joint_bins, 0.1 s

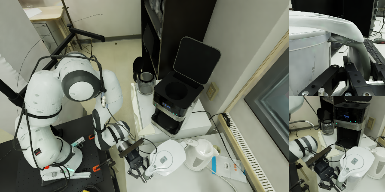R joints 20 35 -19 -148 -104 105 6, 382 -258 87, 28 -96 -8, -96 -28 0, 26. Camera 325 -369 943, 21 57 -80, 94 -35 0

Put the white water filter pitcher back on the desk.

128 128 128 128 128 128 128 0
